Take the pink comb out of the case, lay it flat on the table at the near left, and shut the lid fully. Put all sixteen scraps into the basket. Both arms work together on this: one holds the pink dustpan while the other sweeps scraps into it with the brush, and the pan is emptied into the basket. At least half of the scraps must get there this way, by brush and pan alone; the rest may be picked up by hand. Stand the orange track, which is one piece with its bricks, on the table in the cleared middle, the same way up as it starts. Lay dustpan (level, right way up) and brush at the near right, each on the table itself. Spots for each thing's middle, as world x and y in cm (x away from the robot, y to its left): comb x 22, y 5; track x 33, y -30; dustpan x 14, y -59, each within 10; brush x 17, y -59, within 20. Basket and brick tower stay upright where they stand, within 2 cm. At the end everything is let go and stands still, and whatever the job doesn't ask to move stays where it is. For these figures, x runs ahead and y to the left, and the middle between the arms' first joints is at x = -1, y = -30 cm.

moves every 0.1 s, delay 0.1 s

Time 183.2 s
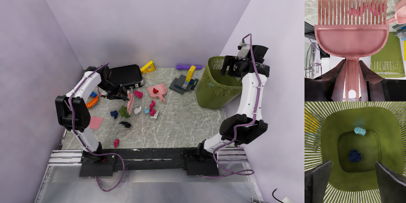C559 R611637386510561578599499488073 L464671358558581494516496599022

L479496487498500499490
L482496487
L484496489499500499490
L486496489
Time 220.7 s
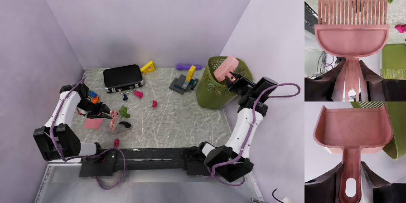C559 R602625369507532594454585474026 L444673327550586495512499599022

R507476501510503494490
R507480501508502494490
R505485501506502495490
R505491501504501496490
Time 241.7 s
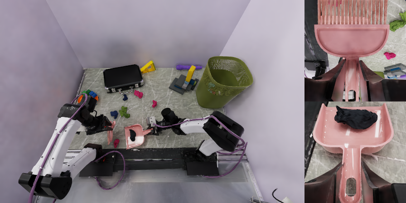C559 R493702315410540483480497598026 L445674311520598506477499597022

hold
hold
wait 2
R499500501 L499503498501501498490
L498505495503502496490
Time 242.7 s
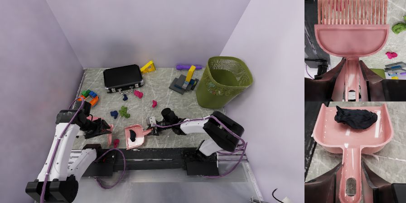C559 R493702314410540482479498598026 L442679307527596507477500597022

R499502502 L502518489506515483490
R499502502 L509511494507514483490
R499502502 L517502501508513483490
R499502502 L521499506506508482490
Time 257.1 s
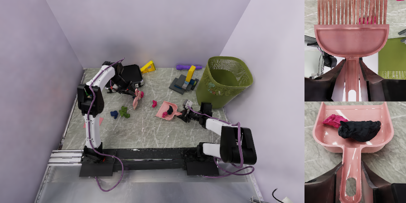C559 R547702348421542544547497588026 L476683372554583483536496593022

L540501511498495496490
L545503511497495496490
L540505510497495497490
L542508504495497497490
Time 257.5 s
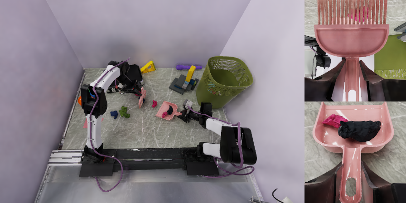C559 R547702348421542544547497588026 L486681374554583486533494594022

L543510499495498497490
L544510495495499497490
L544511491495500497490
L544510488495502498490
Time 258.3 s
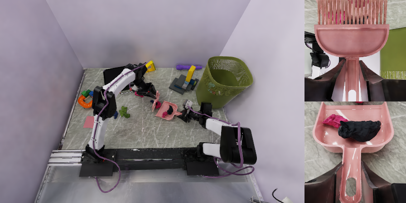C559 R547702348421542544547497588026 L509680367554582482539494592022

L537507490496499498490
L535506492496499498490
L534506492496498498490
L532506493496498499490
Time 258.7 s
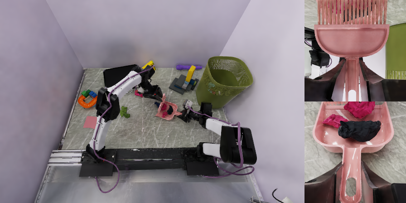C559 R547702348421542544547497588026 L520679361554582480541495591022

L531507493496497499490
L520503499497497499490
L509501504497497499490
L491498511497497498490
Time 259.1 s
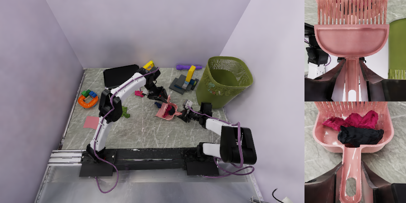C559 R547702348421542544547497588026 L526678358555581480541495591022

L477496516496497497490
L465495520495496496490
L461491520495497495490
L465489515496499494490
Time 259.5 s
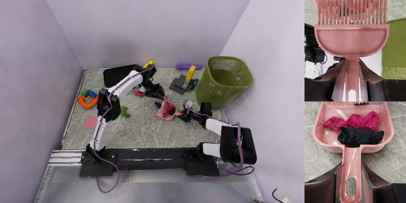C559 R547703348421542544547497588026 L519676364556580482536496593022

L475487506497501493490
L482488502497503493490
L486489500497503493490
L488492500496502494490
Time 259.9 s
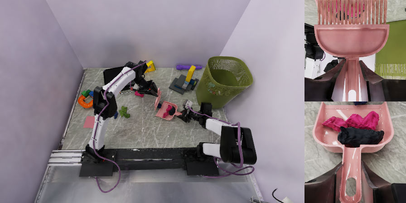C559 R547703348421542544547497588026 L510675368559579482534496594022

L489493502496501495490
L491494503497501495490
L493494503497501495490
L494496504497501495490
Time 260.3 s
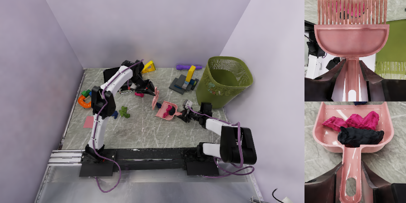C559 R547703348421542544547497588026 L506674369560578480535497594022

L494497504497501495490
L494499504496500495490
L497502503496500496490
L500503502496500496490
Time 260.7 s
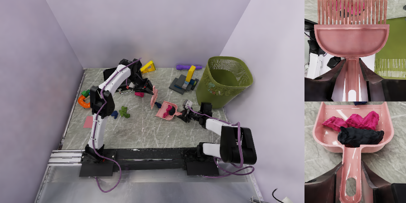C559 R547703348421542544547497588026 L503672370561577480534497594022

L502503501496501496490
L503503500497501496490
L502503501497501497490
L502504501497501497490
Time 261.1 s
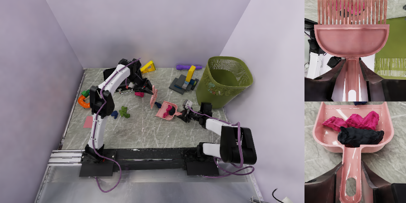C559 R547703348421542544547497588026 L503672370561576480535497594022

L502504501497500497490
L502505502497500498490
L501505501
L500504501
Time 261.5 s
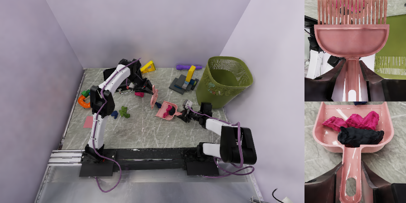C559 R547703348421542544547497588026 L503672370563574478535498594022

hold
hold
hold
L494495505501500499490
L489490510501500497490
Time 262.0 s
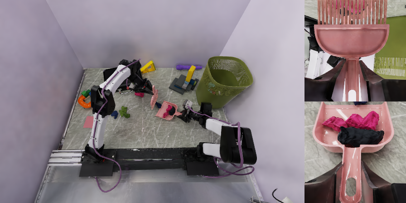C559 R547703348421542544547497588026 L503673370563574477535499594022

L482503514
L477519514498501499490
L488534504499501505490
L502541496502502511490
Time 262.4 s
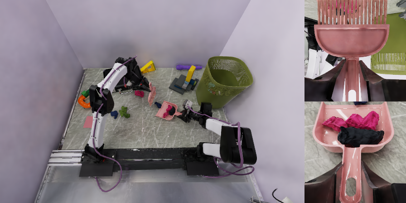C559 R547703348421542544547497588026 L498673376566572480533496594022

L520533486504503511490
L530521484506503510490
L536510483506503507490
L535504484504502505490
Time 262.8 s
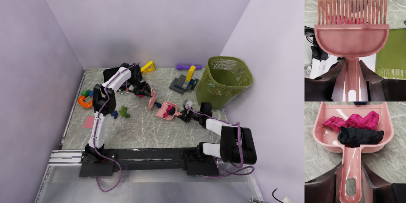C559 R547703348421542544547497588026 L502684371559577475538500592022

L533500485503500504490
R500501500 L531500485503499504490
L530497487503498504490
L529495487503498503490
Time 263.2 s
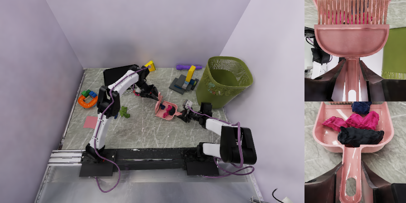C559 R547703348421542544547497588026 L513685366558577474542499591022

L528493488504498503490
L528491488504497503490
L526489490504497503490
L523487492504497502490
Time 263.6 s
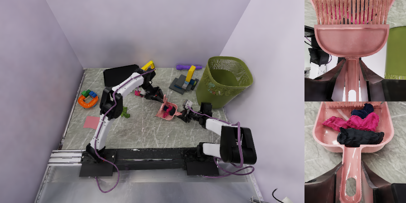C559 R547703348421542544547497588026 L521685362557578473542500591022

L512481498504497500490
L502477503504497499490
L485477509503497497490
L472474512501498495490
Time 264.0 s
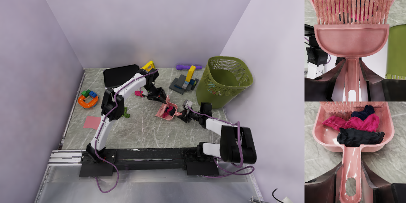C559 R547703348421543544548497588026 L525684360557578474542500591022

L462474518500497493490
L459475519499498491490
L464478514499500491490
L475480505500502493490
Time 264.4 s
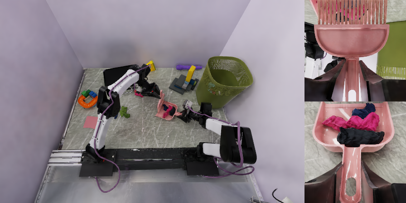C559 R547703348421543544548497588026 L514680369562575476536499593022

L482482500500503494490
L486483499500503494490
L488485500500502495490
L488489501499501496490
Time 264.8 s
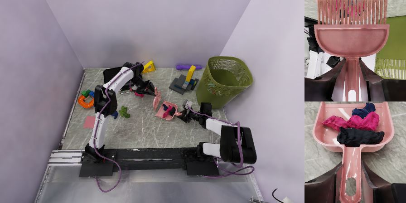C559 R547703348421543544548497588026 L507677371566571475537499593022

L489492501499501497490
L491493500499501497490
L493495500498501498490
L493498501498501498490
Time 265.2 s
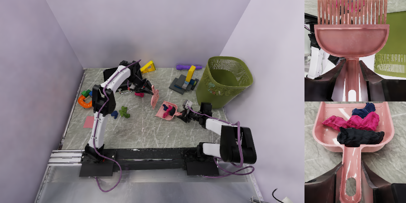C559 R547703348421543544548497588026 L503675372568569475537498593022

L493499501
L495500500
L497500498
L500499498
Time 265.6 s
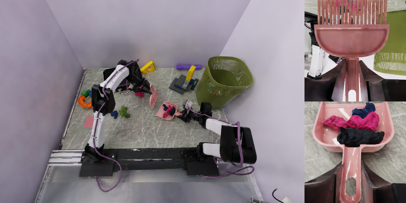C559 R547703348421543544548497588026 L501675373569568474537498593022

L501499498
L501499498
L501499498
hold
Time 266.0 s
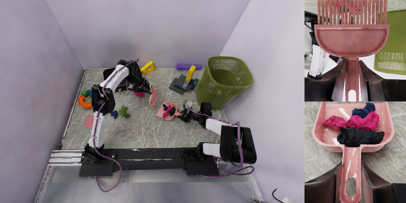C559 R547703348421543544548497588026 L501674373569568474537498593022

hold
hold
hold
hold
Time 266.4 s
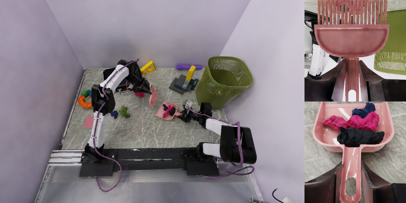C559 R547703348421543544548497588026 L501674372569567473537499593022

R500495500501501501490 L495500498500499500490
R499490499503502503490 L489499497500498501490
R499481499506505506490 L475497493500496503490
R499471499508507509490 L463492491502494504490
R498458504511509510490 L454483490506493505490
R498448510514511511490 L450479491509493506490
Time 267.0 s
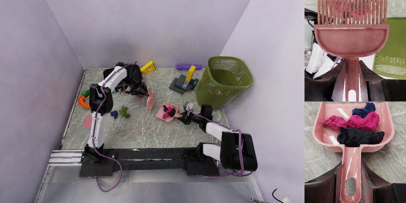C559 R546701345421539547551499586026 L495677370568567471534506594022

R499446511513512510490 L452483490509494508490
R498445510511514509490 L453491489508494509490
R498445510508515507490 L452498487506494510490
R497444508506516506490 L450500486505494510490
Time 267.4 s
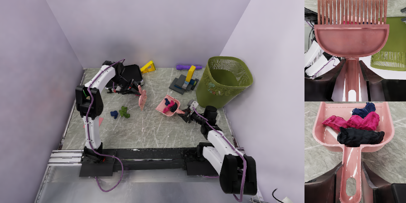C559 R546688346424526560560493579026 L482671367568570480526503596022

R500459508503513505490 L462500490505496509490
R503455511502514504490 L462500490505496509490
R505450513502515504490 L461501487504496510490
R503440512504516504490 L454502482503495511490
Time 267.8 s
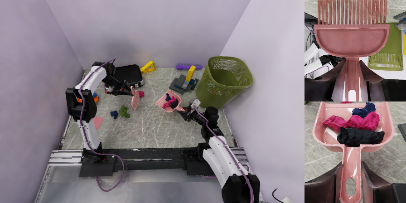C559 R545678346430522567568494573026 L470671365566574485520501598022

R503445510506513503490 L461501486503496510490
R506446510506514503490 L460501484503496510490
R509448510504514503490 L460503482502496510490
R509440510504515503490 L454506479501495510490
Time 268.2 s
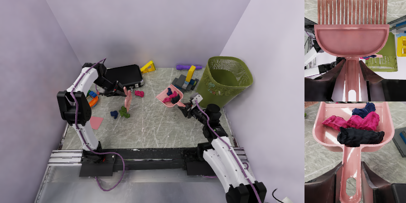C559 R544667347436521574575494566026 L459670363563578491515499599022

R507445509506512502490 L462504483501496509490
R509443509506511502490 L461504482501496510490
R510446509505512502490 L461506480501497510490
R511439510505512502490 L455508477500495511490
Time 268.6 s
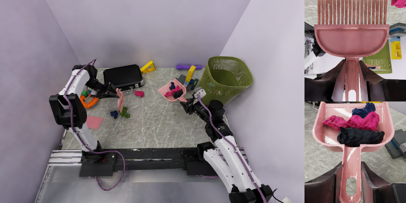C559 R545655349442520579580494560026 L448671361559580496508498600022

R508446508506510502490 L463506481500496510490
R510447508505510502490 L467506481500497510490
R512448507504510502490 L470507481500499509490
R513439508504511502490 L465508480499497509490
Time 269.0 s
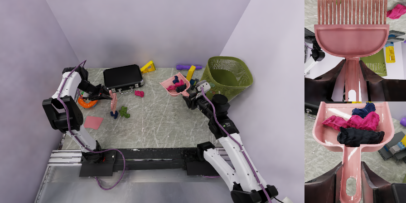C559 R547645351449520583584493554026 L438671358555583501503497600022

R511443506507509503490 L470507482499498509490
R514445506507509503490 L476506483499499508490
R517448506505510502490 L481506483499500508490
R521441508504512502490 L480506482498499507490
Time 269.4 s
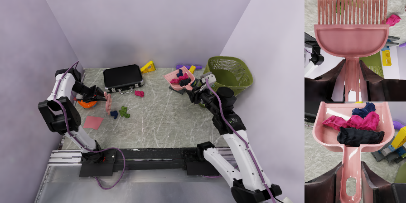C559 R549633352454520586587493548026 L430672357552585504499496600022

R519446507506511502490 L483505484498499507490
R526453507505512502490 L488504485498499506490
R532460507504513502490 L494503486498501505490
R539452509504515502490 L496503487498501505490
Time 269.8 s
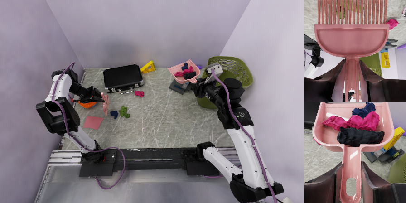C559 R554624355461521590591494541026 L426673355551586505498496600022

R528456507506511502490 L496503488498500505490
R528462505506510501490 L496503488498500505490
R531469505505510501490 L496502490498500504490
R542468508505513501490 L497502494498500503490
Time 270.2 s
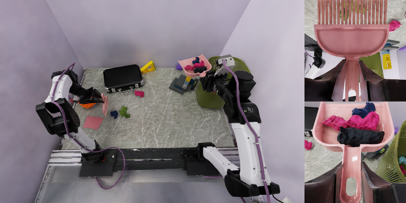C559 R564617358473522594596494529026 L426673353549587504498496600022

R546467510506513500490 L497503497
R544470509506511500490 L499503499
R542473509506510499490
R527474506507506498490
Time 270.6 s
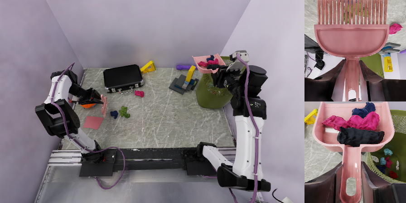C559 R579615362489525596599497512026 L425673352546589503499497600022

R527475506507505498490
R530474507507506497490
R539473509507509496490
R531473508507507496490
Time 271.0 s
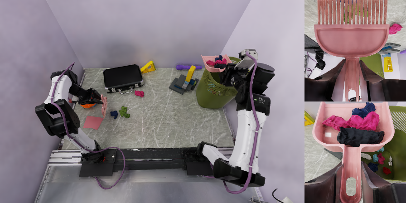C559 R589616365497527596600499503026 L425673352546589503499497600022

R522480507506505496490
R517482506505503497490
R517484506505504497490
R517485507505504497490
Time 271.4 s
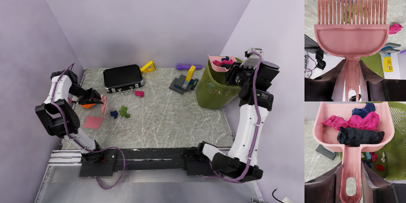C559 R597618367503530595600500496026 L425673352546589503499498600022

R514484506505503497490
R511483505506503497490
R509483505506503497490
R508484505506503497490
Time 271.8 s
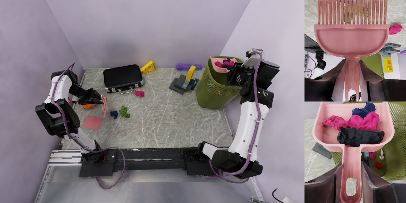C559 R600620368505533594600501494026 L425674352547588502499498600022

R508486505505503497490
R509488506505503497490
R510489506505503497490
R509488505506507510490
